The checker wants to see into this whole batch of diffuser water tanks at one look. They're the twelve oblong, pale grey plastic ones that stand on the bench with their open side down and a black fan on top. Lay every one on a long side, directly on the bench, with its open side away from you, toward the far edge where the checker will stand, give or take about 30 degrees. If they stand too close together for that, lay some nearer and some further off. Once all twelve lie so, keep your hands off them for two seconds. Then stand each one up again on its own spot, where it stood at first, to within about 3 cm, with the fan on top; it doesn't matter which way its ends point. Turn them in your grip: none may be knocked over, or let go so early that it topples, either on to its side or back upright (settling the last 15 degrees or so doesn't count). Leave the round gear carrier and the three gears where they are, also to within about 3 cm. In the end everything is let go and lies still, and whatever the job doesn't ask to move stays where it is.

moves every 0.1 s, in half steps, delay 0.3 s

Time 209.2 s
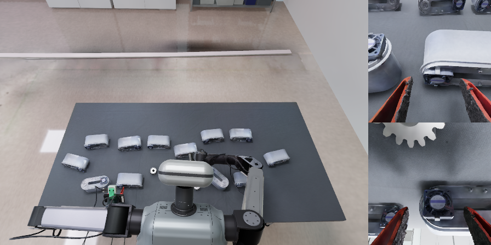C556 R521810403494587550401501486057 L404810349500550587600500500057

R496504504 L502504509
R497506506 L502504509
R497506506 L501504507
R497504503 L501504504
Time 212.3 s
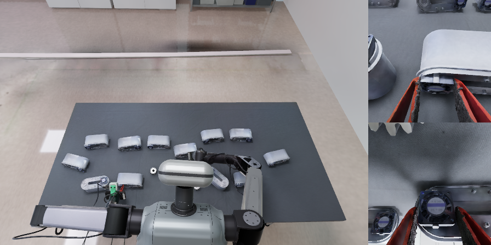C556 R519812406491587549401498487038 L405811352501554584600498501039

R518476499505530523490 L498474507485500495490
R518478499503530521490 L497476508485498495490
R520482498503532521490 L497478508485498495490
R518482499503532521490 L498478510483500494490
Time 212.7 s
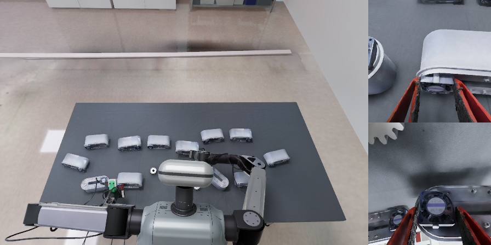C556 R521807404487584552402481506038 L405808352503565576600493502039

R517486498503532521490 L497480508483500494490
R519488497503532521490 L495480510486498494490
R519490494503530521490 L497482508485498495490
R517492492502530523490 L500482508485498495490
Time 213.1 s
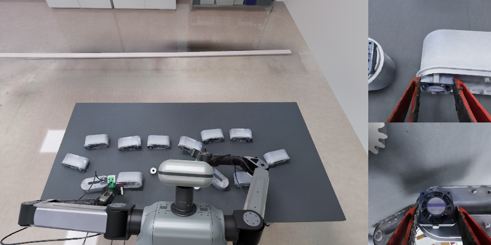C556 R523804404486582556410465528038 L405805352506574567599490503039

R517494492502532523490 L501482510486496494490
R517494492502532523490 L501484510485498495490
R517496492502530523490 L500486508485498495490
R517496492502530523490 L499486511485496495490
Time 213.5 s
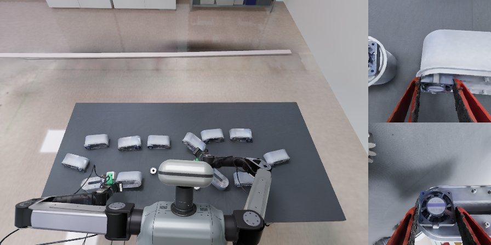C556 R526802403486578560426451546038 L404803353508582556599487506039

R520496492502530523490 L498488510485496495490
R517496492503530524490 L497488511485498495490
R517496492502530526490 L497490511483498496490
R517498492502528526490 L498490513483496496490
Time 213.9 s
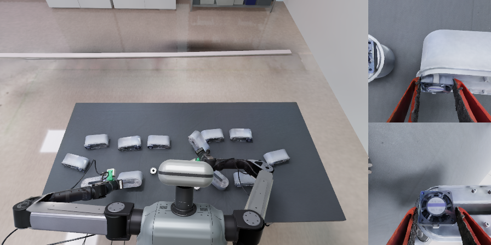C556 R528800401486576564448440560038 L406801352510589545598484509039

R517496492503528524490 L499490511486496497490
R519498491503530524490 L502492511485496495490
R517500489502530526490 L502494509483498496490
R516500491502528526490 L501494510483498496490
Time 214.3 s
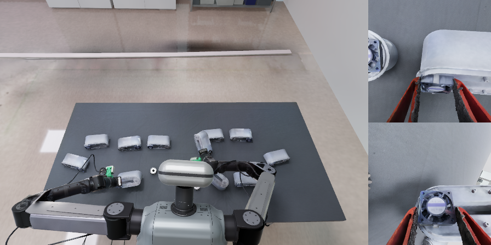C556 R531800400487573567474432568038 L404800353511594533598483513039

R517498492502528526490 L501494510483498496490
R517498492502528526490 L501496510482496498490
R517500492502528526490 L501496510482496498490
R519500491505528526490 L504496510483498496490
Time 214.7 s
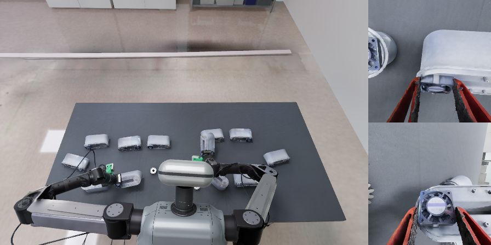C556 R534799398487569571503429570038 L404799353514597521597482517039

R519500491505528526490 L502498509483498496490
R517502489503528527490 L501498507482498498490
R516502491503526527490 L503498506482498498490
R516502491503526527490 L504500507483496499490
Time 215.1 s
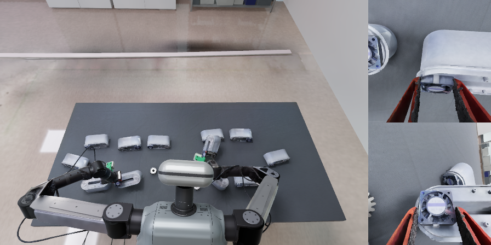C556 R536799397489566574531431566038 L404798354515599508596483522039

R517502489503526527490 L502500509483496499490
R519502491503526527490 L504500507480498499490
R519504491503526527490 L504500507480498499490
R519504491504526529490 L504502507482498498490
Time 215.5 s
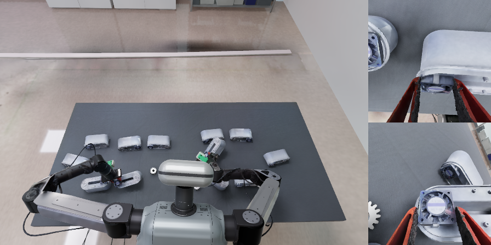C556 R539799396490563577556439556038 L404798354516599496595486526039

R517504489504526529490 L503504506482498498490
R517506489504526529490 L501504504480498499490
R517506489504526529490 L503504506480498499490
R516508488503522527490 L505504506482498501490
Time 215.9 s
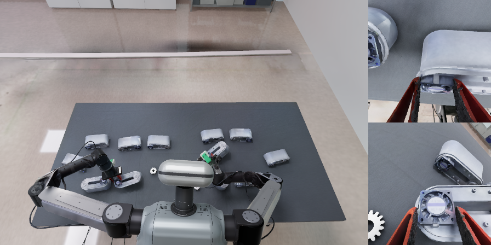C556 R541799395492559581577453542038 L404799355517597482595489530039

R515508489503520524490 L504506504483498499490
R513506494502516517490 L504504504487498498490
R510504493504514516490 L503506503489498499490
R509504495505514517490 L501506499487500501490
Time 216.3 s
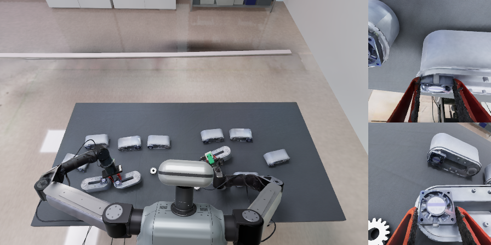C556 R544800393495555583592469526038 L404799355517594470594493533039

R510506493504514516490 L503508500487500501490
R510506493502510511490 L503506500492500500490
R510504496502508509490 L503506500492500500490
R509504498502510509490 L500506497492500500490
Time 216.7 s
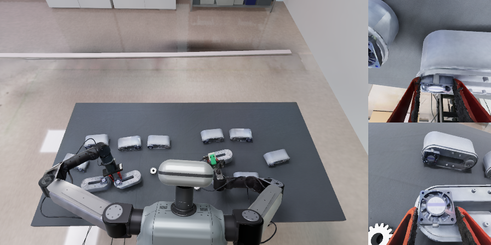C556 R545801392496553585597481516038 L404800356518591464594496535039

R509504498502510511490 L501508499492500500490
R506504497502510511490 L503508497492500500490
R507506496504510510490 L501508499493500501490
R506504497503506506490 L503504497
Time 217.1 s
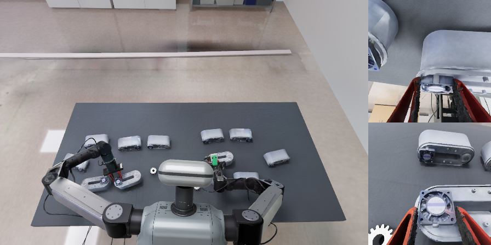C556 R547802391498552585599489509038 L404801357518590459594497535039

R506506497501504504490 L503504497496500498490
R506506500501506504490 L501506499
R507506499503508506490 L500508497494498500490
R504508499503506506490 L500508497
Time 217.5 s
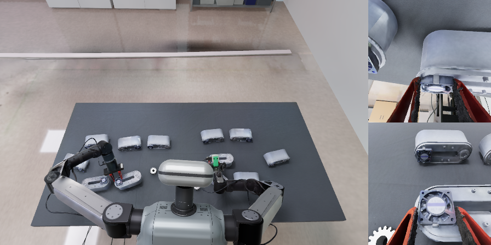C556 R547802390498551586600496504038 L404802357518588456594499535039

R504508499501506504490 L502508496
R503504500 L503504497
hold
hold
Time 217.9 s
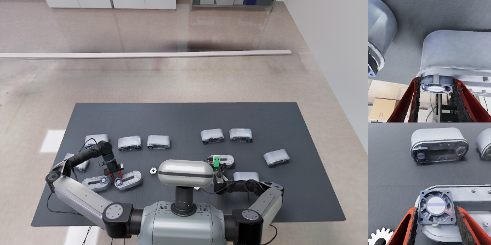C556 R548804390500550586600500500038 L404803357518587455593499536039

hold
hold
hold
hold
R500500500501500501521 L499500499499500501520
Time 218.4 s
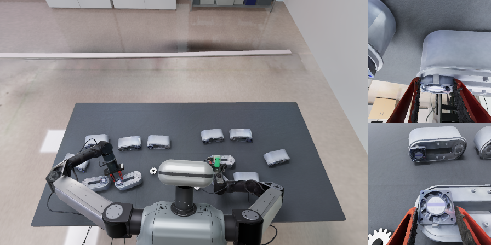C556 R549804390501550586600500499038 L404803357518587454593499536039

R500500500500500500521 L499500499499500501520
R500502500500500500518 L500500500500500500518
hold
hold
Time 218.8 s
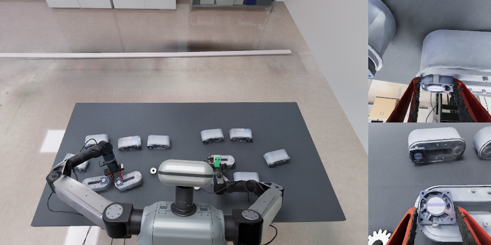C556 R549804390501550587600500498047 L404803357518587454593499536047

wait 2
R500486500 L497484500
R500468500 L497468500
R500470503 L491472502501492504500
R498476510 L484482506504484507500
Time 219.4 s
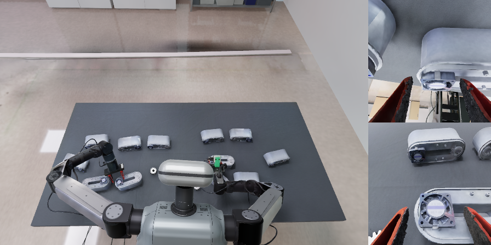C556 R549804390502550587600500498057 L404803356518587454593500536057

R501488510500498500500 L473490506505478512500
R499490511 L470492506506474513500
R501490513 L473494506507478510500
R499490514 L473494506507476510500
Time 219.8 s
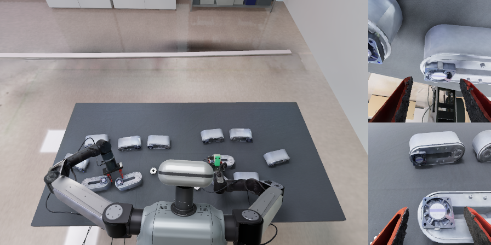C556 R548801391501550586600501498057 L403799357518587455591503542057

R496490517500498500500 L471496507508472512500
R498492518 L473496506508476509500
R499492520500498497500 L470496506508476509500
R499494520499498499500 L469496507507474510500
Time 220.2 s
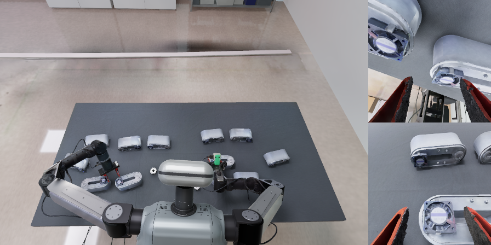C556 R548800392501551586600501499057 L398798358519590461581508558057

R495492518 L473496506507476507500
R496490520500498500500 L473498506507476507500
R495494518 L470498506508472509500
R496492520500498500500 L473498506507476507500
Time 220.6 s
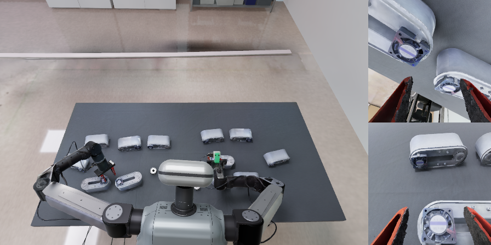C556 R548800395500552585600500500057 L393798359519593468569510571057

R495494518 L471498504505476506500
R495494521500496500500 L471498507507472507500
R495494518 L471498507507474507500
R498494518 L470498506507474505500
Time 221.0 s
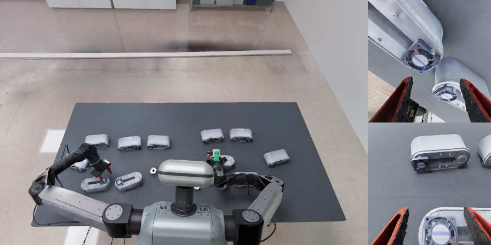C556 R548800397500553585600500501057 L388798360519595475555510583057

R495494518500498500500 L469498507507472505500
R494496517 L471500504507474505500
R493494520500496500500 L469500504507474505500
R493496520 L469500504507470505500
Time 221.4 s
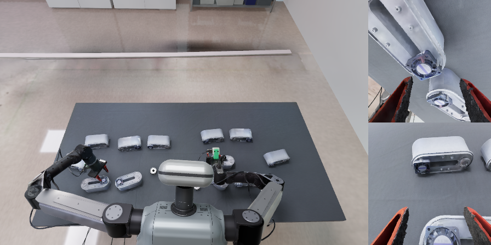C556 R547800400498554584600500502057 L384798362519597483539509592057

R498494518 L469500504507474505500
R496494517 L469502504506474503500
R495496518500496500500 L469502504506470503500
R495496518 L470502503506474503500
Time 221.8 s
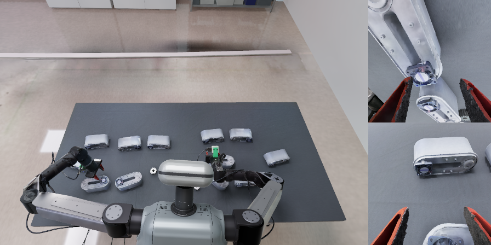C556 R546800403497555584600500504057 L379798364519598491521505598057

R496494520 L469502501506474503500
R495496518499498499500 L469502504506470500500
R494496517 L470502503506474500500
R495494518500498500500 L467502503506474500500
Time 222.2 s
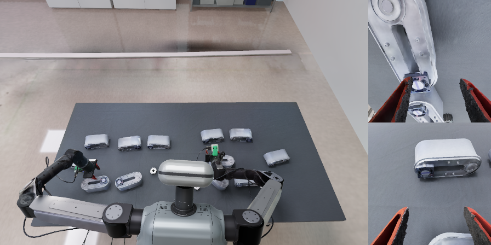C556 R546801405496555583600500505057 L374798365519598498502501600057

R493496520 L469502504506470500500
R495496518500498500500 L470502503506474500500
R495496518499496501500 L469502501506474500500
R495496518 L467502503507470499500
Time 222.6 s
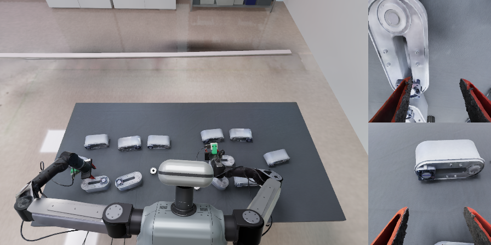C556 R545801408495556583600499506057 L369798367519598506483497599057

R498494518 L469502501504474499500
R496496517500498500500 L469504501504474499500
R492496518 L469504504507472496500
R495496518 L472504502506476497500
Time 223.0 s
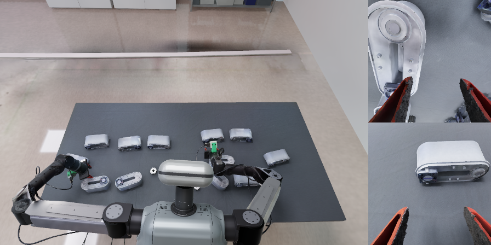C556 R545802410494557582600500507057 L364799368518597514465494593057

R495496518500496500500 L469504499504474496500
R494498517 L470504503506470495500
R498496518 L472502502506474495500
R495496518500498500500 L470502500506474495500
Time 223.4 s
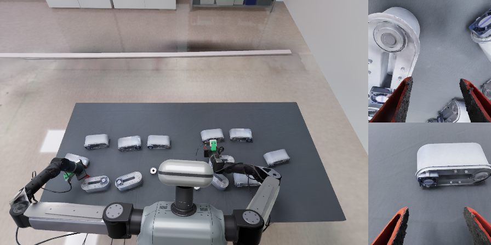C556 R544802413493558581600500509057 L358799369517596521449491585057

R492496518 L470504503506472495500
R495496518500498500500 L472504502504476496500
R494496517 L472504502505476493500
R495496515499498499500 L473504503506474492500
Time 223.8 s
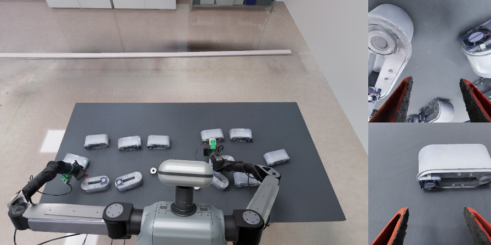C556 R543803416492559581599500510057 L353800371517594528433490574057

R494496517 L472506502505474493500
R495494513 L482504498502486496500
R495494513501498501500 L483504499503488497500
R497496511 L483504502506484495500
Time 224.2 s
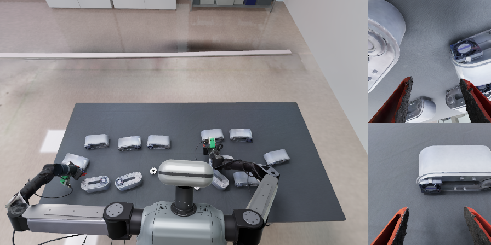C556 R543804418492560580599500511057 L348800372516592535421491561057

R498496513500498500500 L480504499505482493500
R497496511 L479504498503482494500
R497496511 L483502499502486496500
R497496511 L487504501502490496500
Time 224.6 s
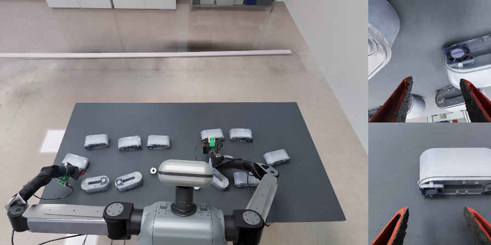C556 R542804420491560579599500512057 L346801373516591539415493552057

R495496510500498500500 L487504501502490496500
R495494510 L487504501503490497500
R495494510 L490504501503490497500
R498494510 L492504500502490496500
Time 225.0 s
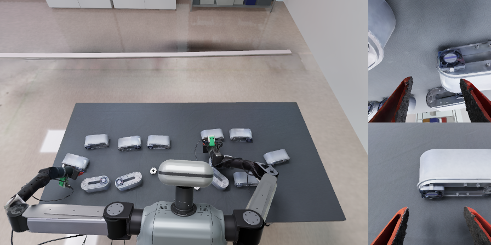C556 R542805421490560579599500512057 L342802373515590542410495544057

R497496508 L492502500502492496500
R498496507500498500500 L490502501503492497500
R498494507 L490502501503492497500
R498494507 L494504500
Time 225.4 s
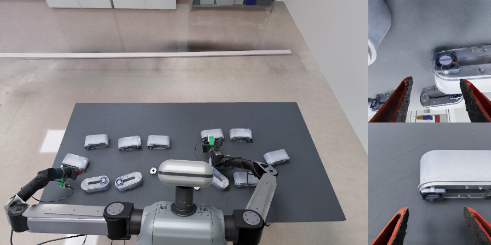C556 R542805422490561579599500513057 L341802373515588544408497538057

R498494510 L494504500500496497500
R497496508 L493504501500494497500
R495494510500498500500 L491504502501494499500
R495496510 L493504501501494499500
